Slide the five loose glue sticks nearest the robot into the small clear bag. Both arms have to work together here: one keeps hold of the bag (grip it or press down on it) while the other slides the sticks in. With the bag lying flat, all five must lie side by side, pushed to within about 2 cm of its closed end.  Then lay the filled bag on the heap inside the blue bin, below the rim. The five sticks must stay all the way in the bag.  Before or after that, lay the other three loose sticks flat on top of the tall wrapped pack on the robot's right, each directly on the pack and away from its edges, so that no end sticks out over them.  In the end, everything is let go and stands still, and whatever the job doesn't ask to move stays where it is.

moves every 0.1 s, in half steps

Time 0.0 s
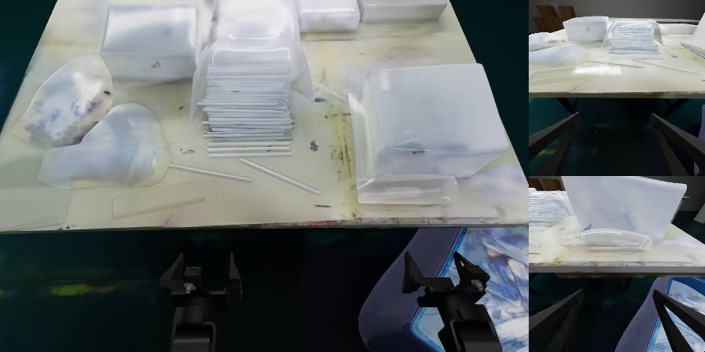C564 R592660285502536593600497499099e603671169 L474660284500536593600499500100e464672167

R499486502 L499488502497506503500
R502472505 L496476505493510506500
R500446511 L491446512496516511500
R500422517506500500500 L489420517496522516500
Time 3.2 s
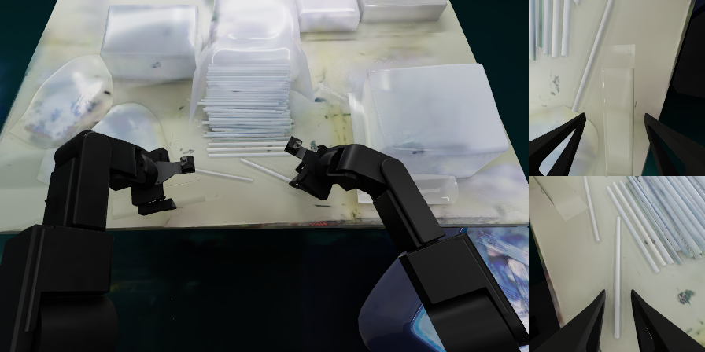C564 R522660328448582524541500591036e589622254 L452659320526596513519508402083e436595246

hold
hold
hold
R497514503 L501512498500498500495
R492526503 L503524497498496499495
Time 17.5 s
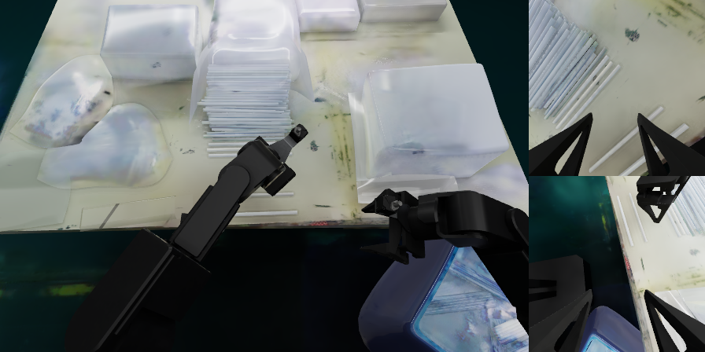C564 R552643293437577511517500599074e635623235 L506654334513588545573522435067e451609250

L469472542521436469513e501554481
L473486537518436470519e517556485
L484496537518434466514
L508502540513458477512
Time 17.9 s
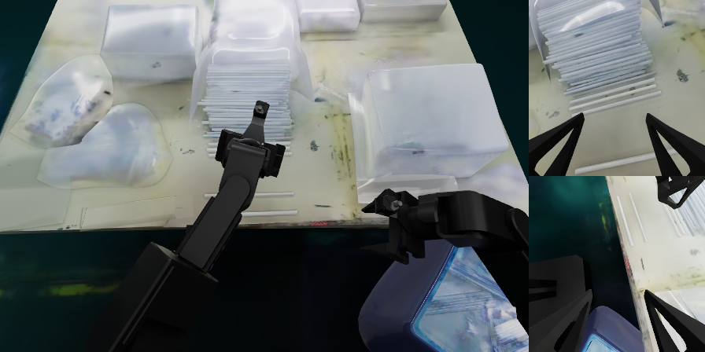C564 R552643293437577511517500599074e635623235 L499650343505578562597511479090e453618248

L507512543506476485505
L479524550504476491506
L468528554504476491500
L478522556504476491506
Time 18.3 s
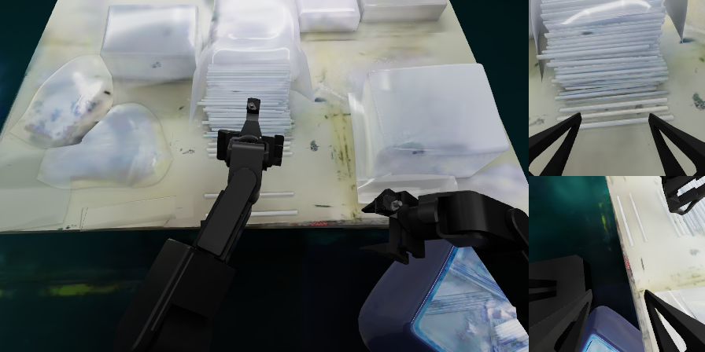C564 R552643293437577511517500599074e635623235 L496657351501575566600504494097e462619250

L489520556502476490500
L495508535500486494500
L493500512496494499500
L493494506
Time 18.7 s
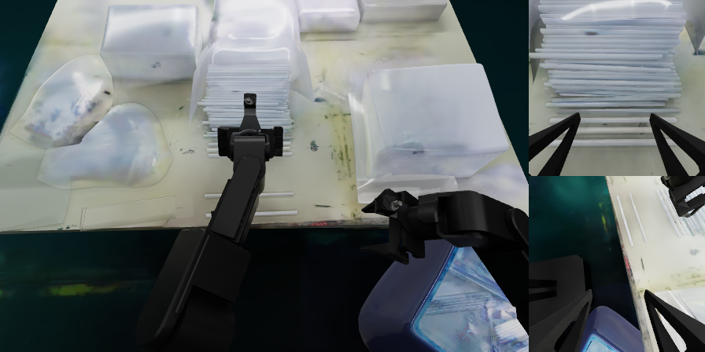C564 R552643293437577511517500599074e635623235 L496660356498575566600501501100e469615253

L493488506
L495486507
L497482507
L497484507
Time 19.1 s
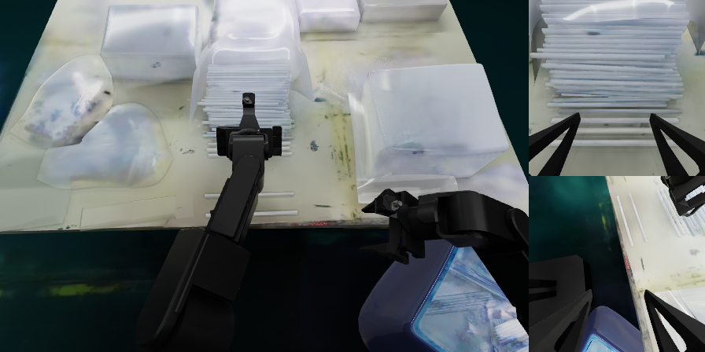C564 R552643293437577511517500599074e635623235 L495659357498575566600501502100e469615253

L498490506
hold
hold
hold
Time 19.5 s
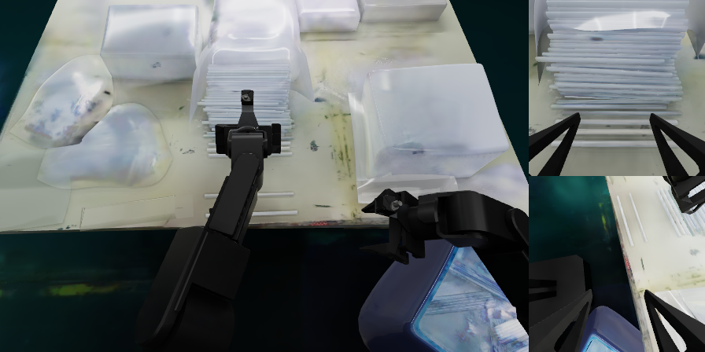C564 R552643293437577511517500599074e635623235 L495659357498575566600501502100e469613254

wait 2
Le491476507
Le488448515
L485490505505502515500e488428519
L467486507505498510500e488420519
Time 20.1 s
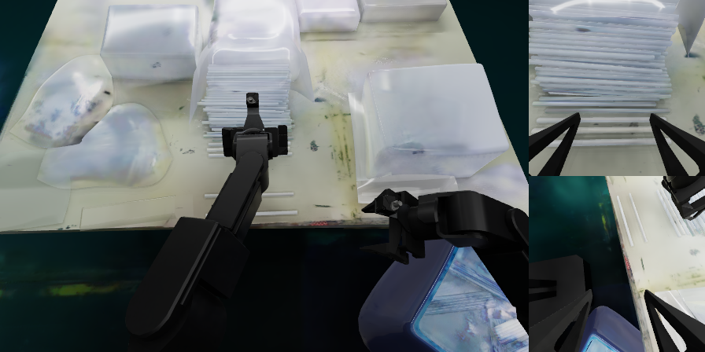C564 R552643293437577511517500599074e635623235 L498660356502576565600496502100e469606256

L471490504505500510500e500420517
L485488505505500508500e519418518
L485488505505498508500e522426515
L476488508504496506500
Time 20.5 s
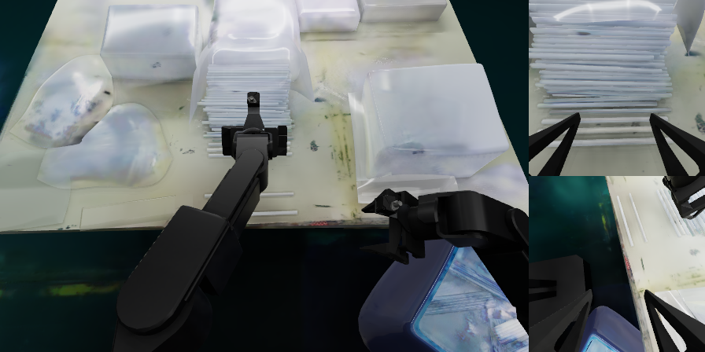C564 R552643293437577511517500599074e635623235 L499659357501575566600498500100e470599258

L475494503503496503500
L473500502503494503500e512454509
L478502502501494503500e514454508
L477496504502496505500
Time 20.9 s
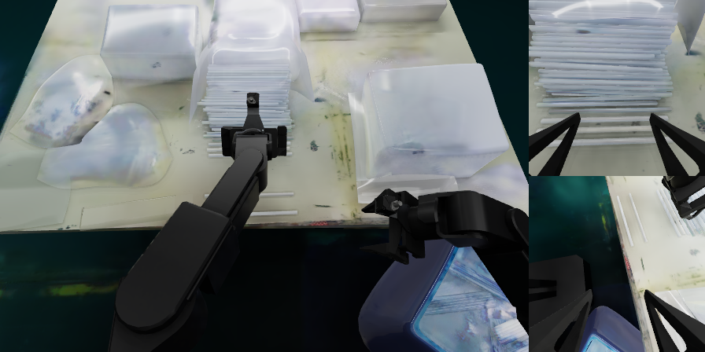C564 R552643293437577511517500599074e635623235 L499660356502576565600498500100e470596258

L476492506502494505500
L476496506503494503500
L482502502
L484504498
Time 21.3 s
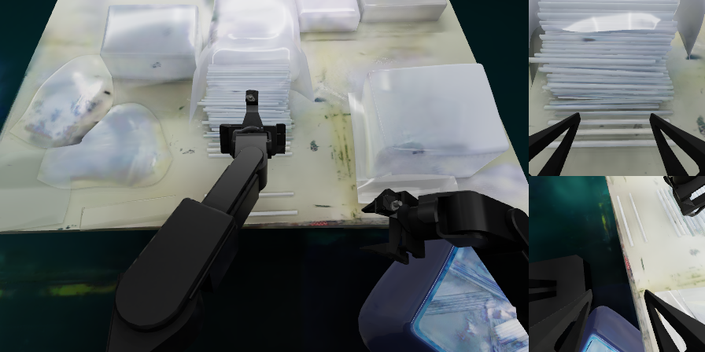C564 R552643293437577511517500599074e635623235 L497659357500574567600499501100e471594259

L488504498
L491502501e504488501
hold
hold
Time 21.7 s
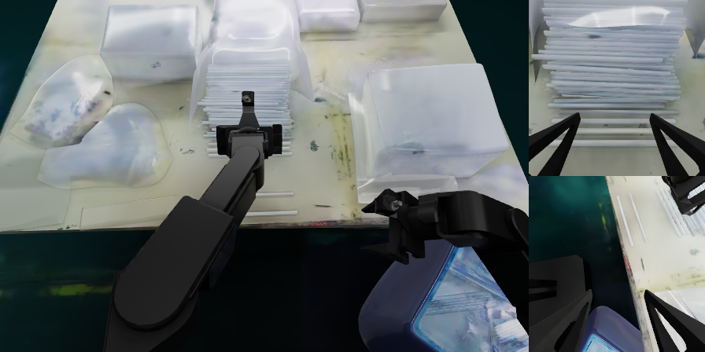C564 R552643293437577511517500599074e635623235 L495659357499575566600500502100e471593259

L504500500
L507502498
L504502500
L504500500
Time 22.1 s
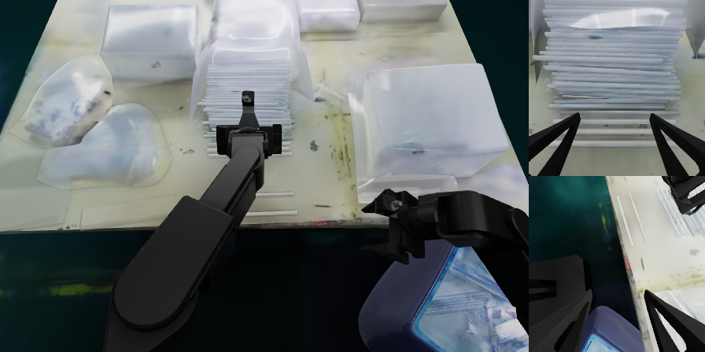C564 R552643293437577511517500599074e635623235 L495659357499575567600500502100e471593259

hold
hold
hold
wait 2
L502520501496500499500
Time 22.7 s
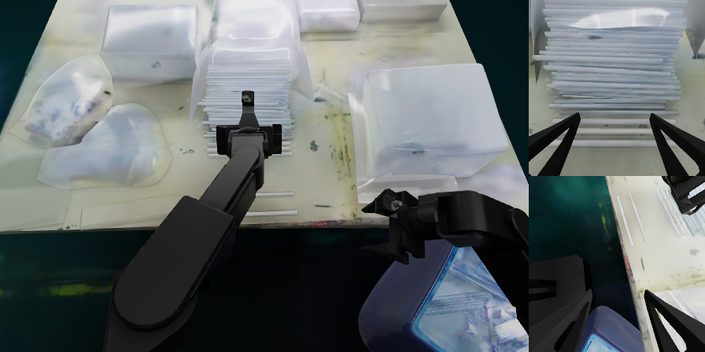C564 R552643293437577511517500599074e635623235 L495659357499575566600499502100e472593259

L501538503494498500500
L499544502493496502500
L502548494493498502500
L499546485494498500500
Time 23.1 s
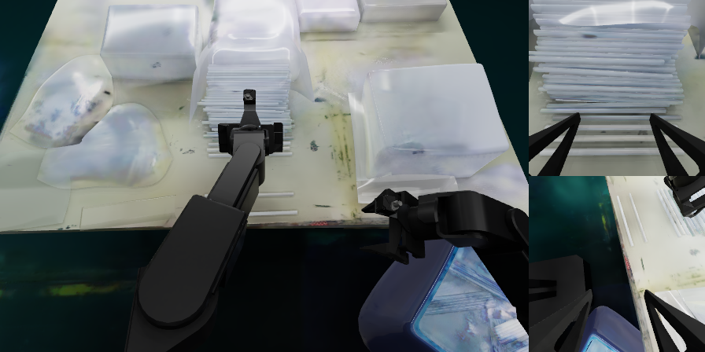C564 R552643293437577511517500599074e635623235 L496661359499576565600499502100e477594260

L496540483494498500500
L501534481492500499500
L501534477489500500500
L503534471487500499500
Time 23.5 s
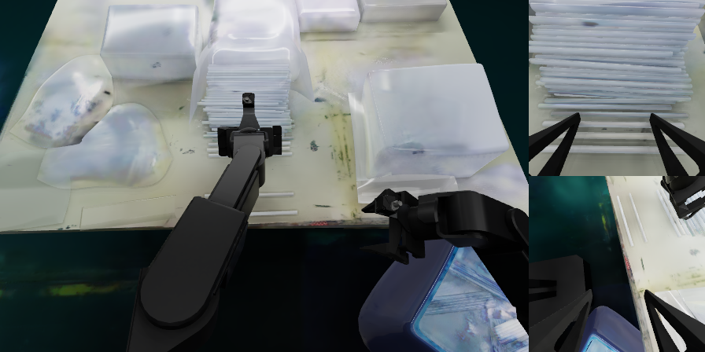C564 R552643293437577511517500599074e635623235 L496663357498578563600500503100e477594260

L504534467486500499500
L498532467483502500500
L499534465479502498500
L498536461477500499500
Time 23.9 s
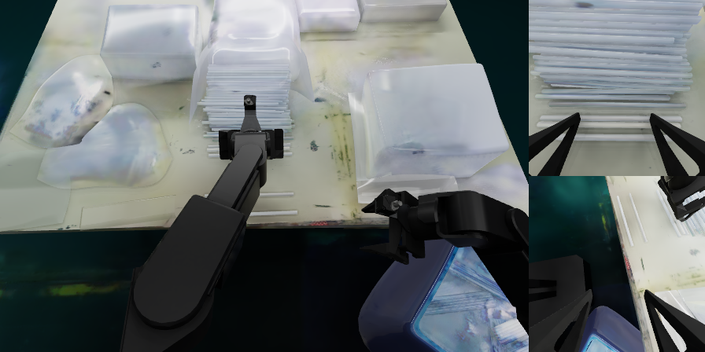C564 R552643293437577511517500599074e635623235 L496664354499583555600500503100e476593260

L498538456475500499500
L498514471481502499500
L498492484489502500500
L496478505508500501500
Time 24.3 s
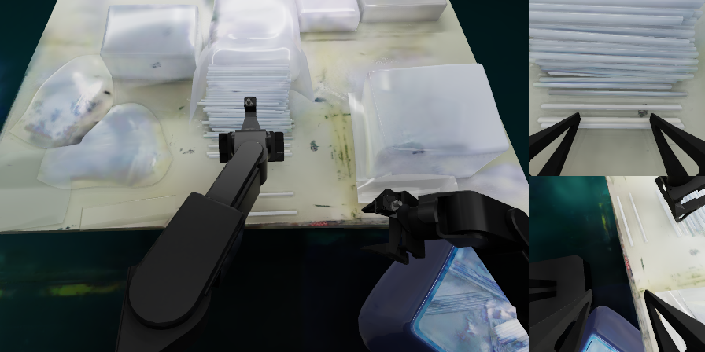C564 R552643293437577511517500599074e635623235 L497663351498587549600500503100e475592260

L496470520523500501500
L496480511513502499500
L499496497
hold
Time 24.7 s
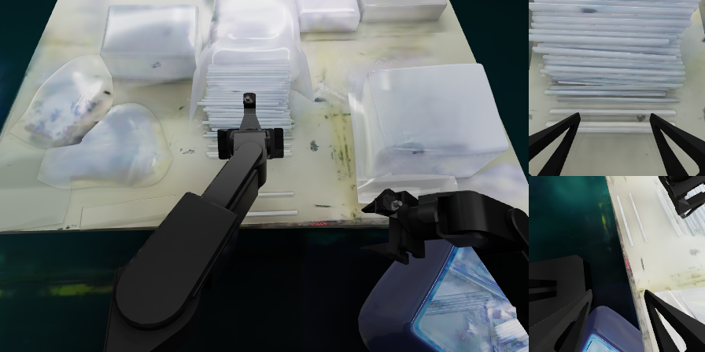C564 R552643293437577511517500599074e635623235 L496661352498583555600500503100e472591259

hold
L496498500
L494498500
L494500500
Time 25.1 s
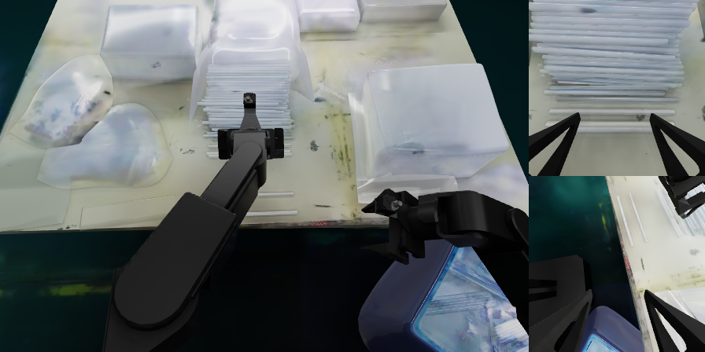C564 R552643293437577511517500599074e635623235 L496660352499583555600500503100e472591259

L496500500
hold
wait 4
L499512513510500502500
L499522525521500502500
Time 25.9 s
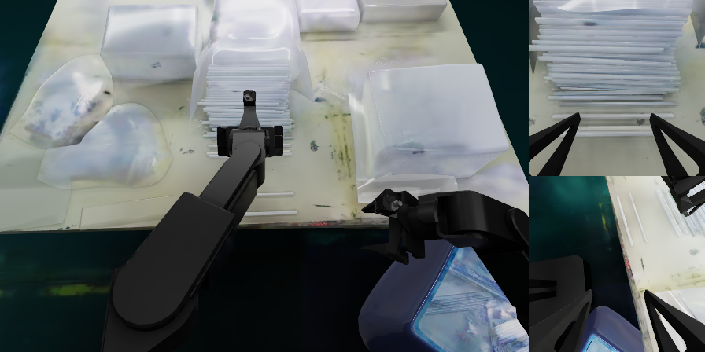C564 R552643293437577511517500599074e635623235 L495658355499579561600500502100e472591259

L499536519517498500500
L503556508508498501500
L514552497
L513538494
